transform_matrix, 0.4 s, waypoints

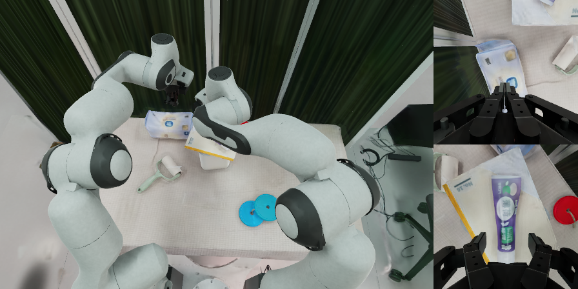R 545 32 240, 0 0 -100, 79 -61 0, 58. L 680 223 232, 0 0 -100, -97 24 0, 1. Camera -22 4 1163, 48 3 -88, 8 -100 1
right matrix: 0.614 0.790 0.005 0.545 0.790 -0.614 0.001 0.032 0.004 0.003 -1.000 0.240; gripper: 0.058
left matrix: -0.240 -0.971 -0.002 0.680 -0.971 0.240 -0.001 0.223 0.002 0.002 -1.000 0.232; gripper: 0.001

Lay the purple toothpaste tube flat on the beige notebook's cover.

right matrix: 0.611 0.792 -0.004 0.534 0.792 -0.611 0.003 0.027 0.000 -0.005 -1.000 0.306
left matrix: -0.237 -0.971 -0.002 0.680 -0.971 0.237 -0.001 0.223 0.001 0.001 -1.000 0.232; gripper: 0.000
